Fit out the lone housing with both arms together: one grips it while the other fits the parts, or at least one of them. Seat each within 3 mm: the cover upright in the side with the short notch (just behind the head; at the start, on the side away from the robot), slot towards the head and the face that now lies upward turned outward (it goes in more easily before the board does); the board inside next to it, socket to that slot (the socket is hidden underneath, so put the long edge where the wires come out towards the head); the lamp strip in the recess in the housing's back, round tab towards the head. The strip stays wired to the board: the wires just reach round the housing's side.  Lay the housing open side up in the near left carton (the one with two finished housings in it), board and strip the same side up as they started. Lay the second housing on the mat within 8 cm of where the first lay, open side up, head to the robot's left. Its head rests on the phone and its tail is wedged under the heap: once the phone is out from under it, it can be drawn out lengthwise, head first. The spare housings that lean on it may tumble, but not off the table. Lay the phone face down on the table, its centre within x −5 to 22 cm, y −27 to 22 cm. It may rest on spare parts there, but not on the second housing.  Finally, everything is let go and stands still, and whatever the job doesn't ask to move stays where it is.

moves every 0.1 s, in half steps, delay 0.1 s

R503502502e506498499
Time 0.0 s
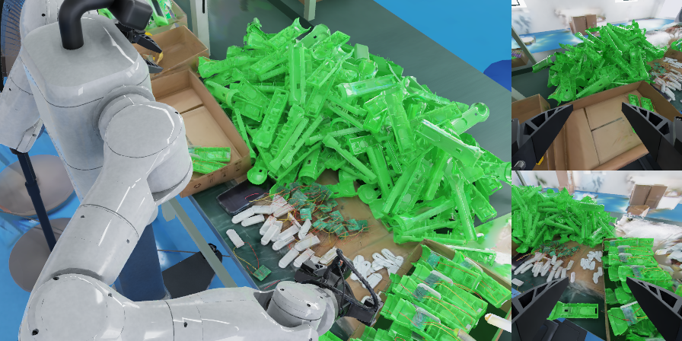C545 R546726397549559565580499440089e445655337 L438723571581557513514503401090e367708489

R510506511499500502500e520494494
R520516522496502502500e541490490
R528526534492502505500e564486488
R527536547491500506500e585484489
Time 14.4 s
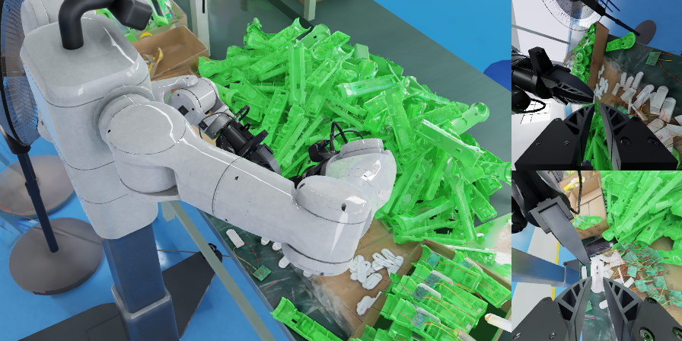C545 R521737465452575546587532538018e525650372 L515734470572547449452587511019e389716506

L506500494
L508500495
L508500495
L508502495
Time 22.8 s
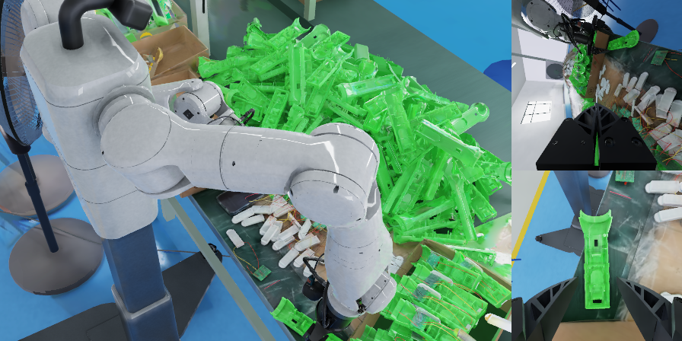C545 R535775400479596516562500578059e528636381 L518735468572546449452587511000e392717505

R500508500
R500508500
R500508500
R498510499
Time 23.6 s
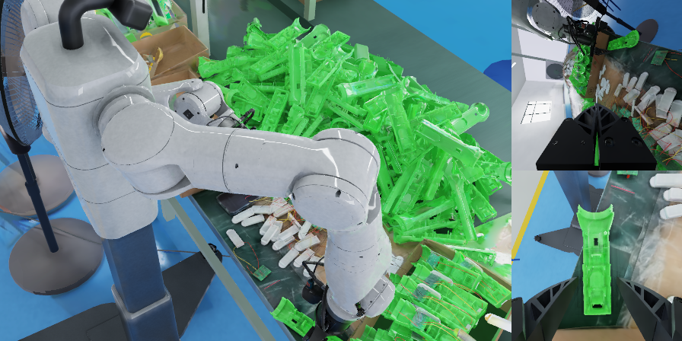C545 R535778400480597516562500578059e529638382 L518735468572546449452587511000e392717505

R500508500
hold
hold
hold
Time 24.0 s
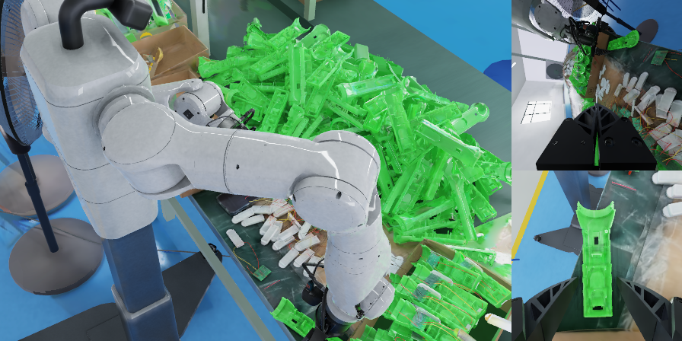C545 R535779400480597516562500578059e529639382 L518735468572546449452587511000e392717505

R500500500498500499460
R500500500498500499460
R497500501500500500460
R500500500500500500460
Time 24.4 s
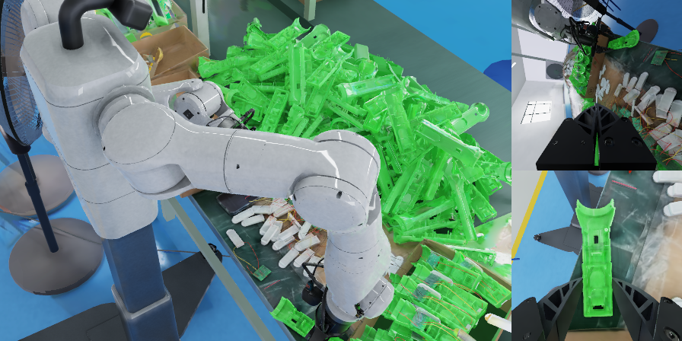C545 R536779400480597516562500578041e529639383 L518735468572546449452587511000e392717505

R500500500500500500460
R498500499500500500460
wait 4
R496498507500504500490
R493496512500508500490
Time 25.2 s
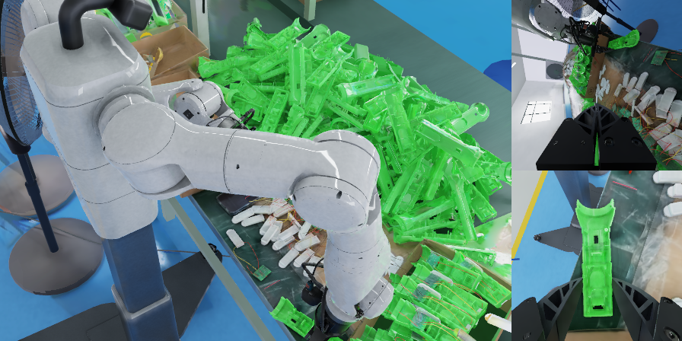C545 R535779400480597516563500578041e529639382 L518735468572546449452587511000e392717505

R490496515500510500490
R491498511500508500490
R491500511502506501490
R493500512502506501490
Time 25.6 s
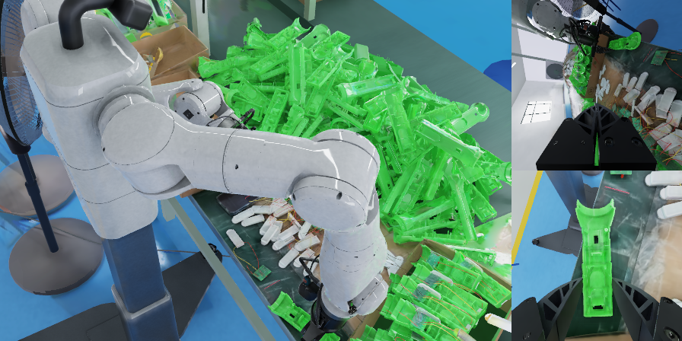C545 R534779402481597517567500574041e529639382 L518735468572546449452587511000e392717505

R494500513500506500490
R493500512500506500490
R493498512500506500490
R495498511500506500490
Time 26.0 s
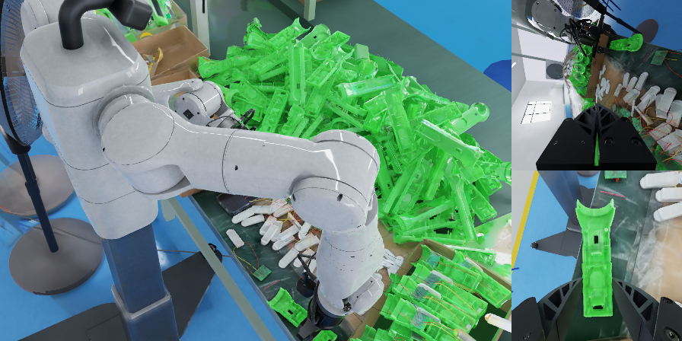C545 R533779404482597518570500571041e529639382 L518735468572546449452587511000e392717505

R495500511
R496500507502504501490
R496500507
R493502507500504500490
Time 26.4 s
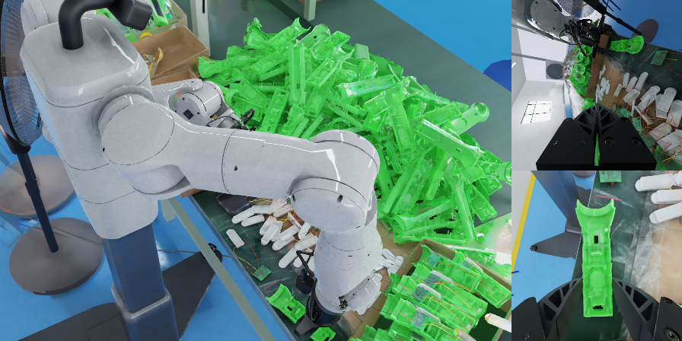C545 R532779405483597518572500569041e528639381 L518735469572546449452587511000e392717505

R494502510500506500490
R492502509502506501490
R493502507500506500490
R493502507
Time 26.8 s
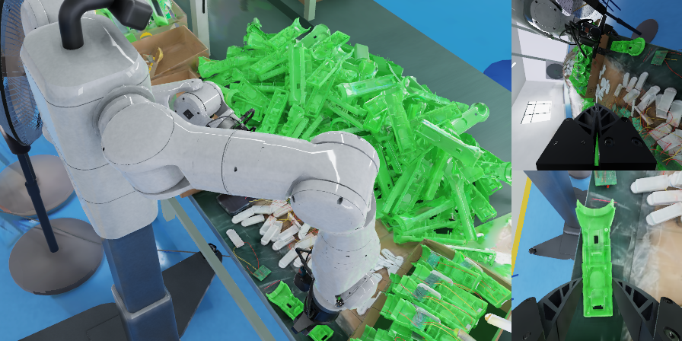C545 R531779406484597519575499566041e528639381 L518735469572546449452587511000e392717505

R492502509501504503490
R496502507
hold
hold
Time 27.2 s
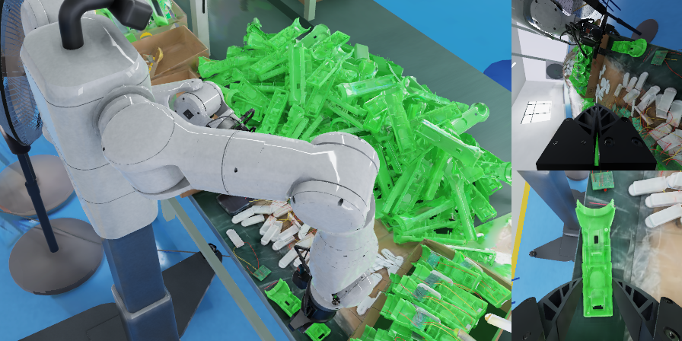C545 R530779408483597520576500565041e528639381 L518735469572546449452587511000e392717505

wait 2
L501498494496500500500e500500500
L506488483489500498500e504500500
L514478466482498498500e512502503
L522466450472498499500e520502505
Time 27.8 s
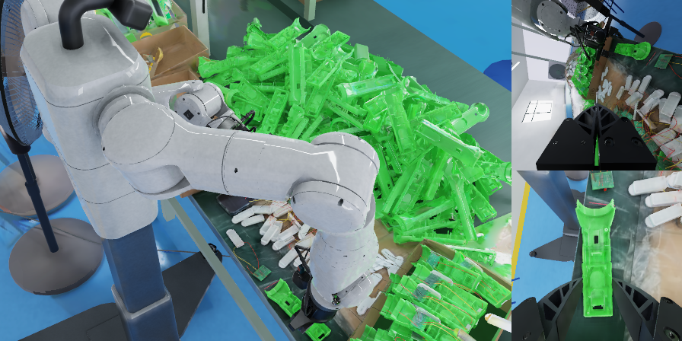C545 R530779408483597520576500565041e528639381 L519733466573543447453588506000e393717505

L526458439464500501500e526504507
L530454434458498502500e532504508
L531452432455496505500e536502511
L528458428453496511500e538502512
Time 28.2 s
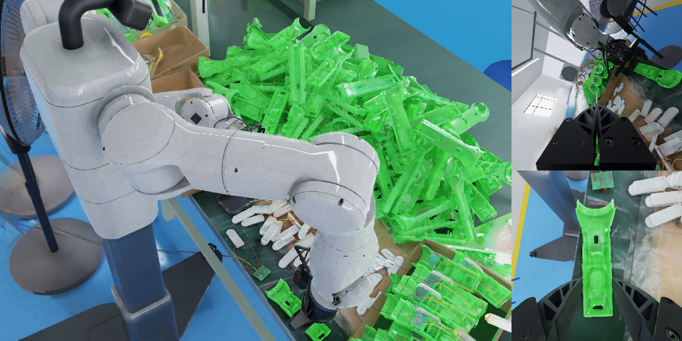C545 R530779408483597520576500565041e528639381 L524725455574528439451585481000e398718507

L529468431454494516500e544500513
L530480434456494522500e546500512
L525498438459494528500e548498513
L523516441463492533500e548496513
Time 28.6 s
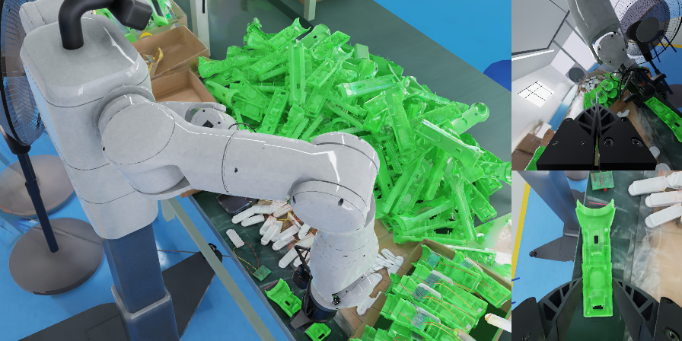C545 R530779408483597520576500565041e528639381 L530720442574517435442566451000e406717509

L514538443470492538500e549494516
L507558448479494541500e549492516
L498574454487494544500e547490515
L491584461493494545500e545490514
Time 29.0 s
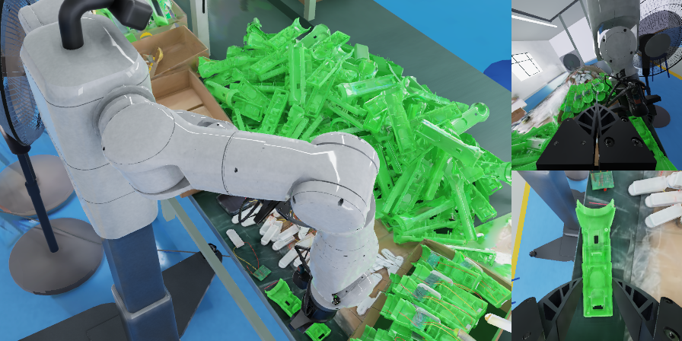C545 R530779408483597520576500565041e528639381 L532729432573526436432535436000e414716512

L481592467499494544500e544488513
L473594476505494541500e539488513
L466594483509498539500e536488511
L465584492511498535500e532488508
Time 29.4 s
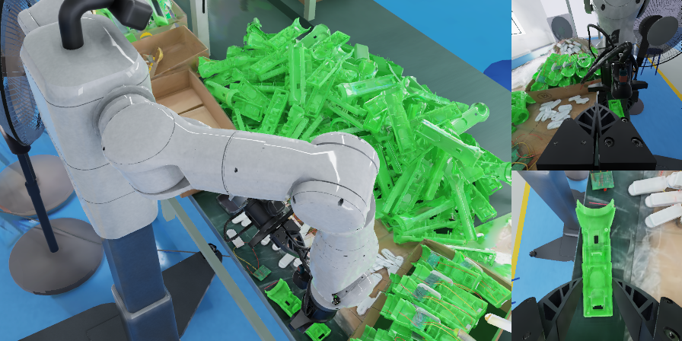C545 R530779408483597520576500565041e528639381 L528749427564548440428511432000e422714515

L467574500513498529500e528490508
L468558502511500524500e522490507
L476544504508500517500e516492505
L487522502505500508500e511496502
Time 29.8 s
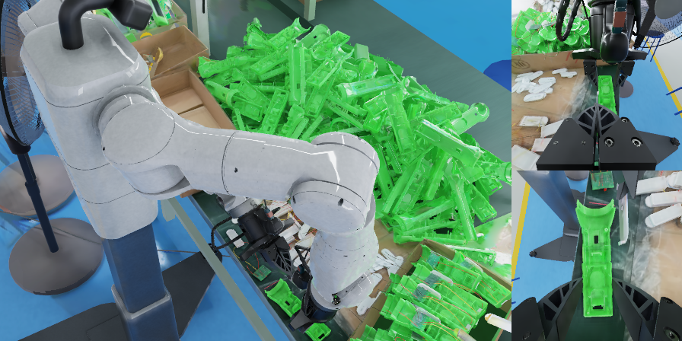C545 R530779408483597520576500565041e528639381 L521764427553565445428502431000e427712517

L496508500e506498501
hold
hold
hold
